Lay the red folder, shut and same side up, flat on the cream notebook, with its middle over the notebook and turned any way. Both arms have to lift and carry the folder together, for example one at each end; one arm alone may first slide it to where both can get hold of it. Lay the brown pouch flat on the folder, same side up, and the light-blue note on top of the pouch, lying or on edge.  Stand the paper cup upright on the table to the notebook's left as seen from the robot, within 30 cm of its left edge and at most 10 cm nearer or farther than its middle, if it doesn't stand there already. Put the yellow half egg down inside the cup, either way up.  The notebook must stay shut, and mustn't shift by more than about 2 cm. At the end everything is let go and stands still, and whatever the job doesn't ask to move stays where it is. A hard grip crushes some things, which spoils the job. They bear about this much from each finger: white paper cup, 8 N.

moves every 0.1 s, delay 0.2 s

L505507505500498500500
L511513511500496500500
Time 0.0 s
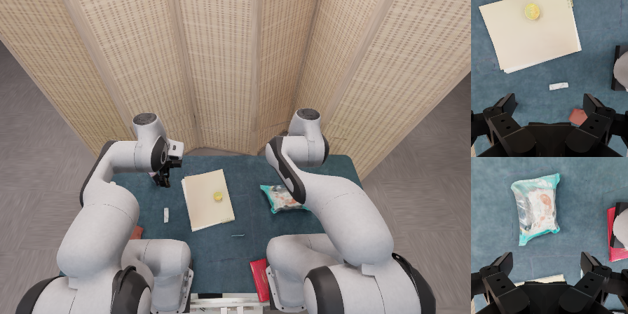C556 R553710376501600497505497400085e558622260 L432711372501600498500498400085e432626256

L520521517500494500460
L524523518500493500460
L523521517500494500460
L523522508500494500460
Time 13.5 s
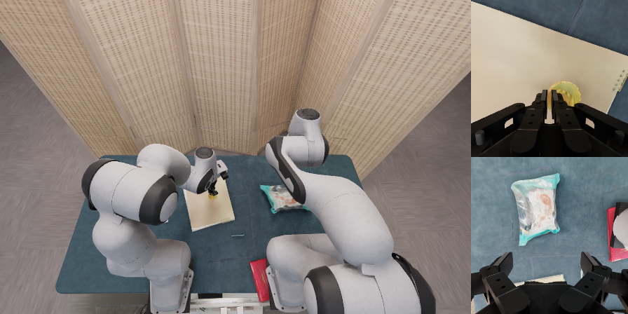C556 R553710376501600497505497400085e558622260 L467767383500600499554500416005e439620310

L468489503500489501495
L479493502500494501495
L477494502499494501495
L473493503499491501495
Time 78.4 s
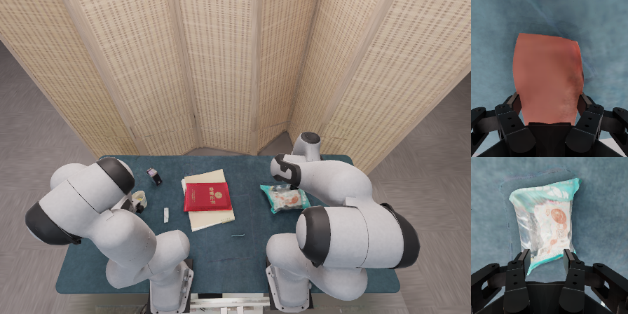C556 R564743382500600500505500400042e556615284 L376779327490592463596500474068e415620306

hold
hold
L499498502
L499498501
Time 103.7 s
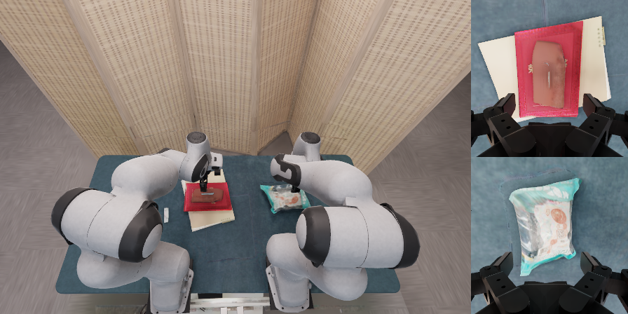C556 R564743382500600500505500400085e556615284 L464746385500600500503500400084e434617292

hold
hold
hold
hold
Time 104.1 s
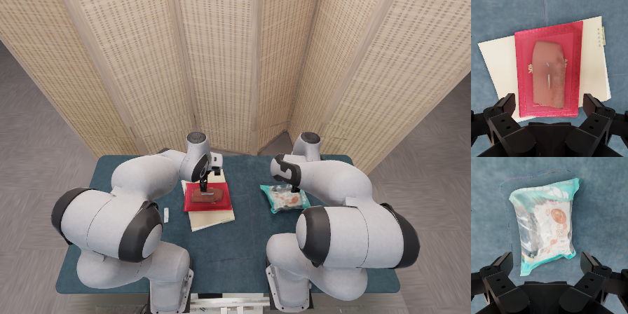C556 R564743382500600500505500400085e556615284 L464746385500600500503500400084e434617292

done
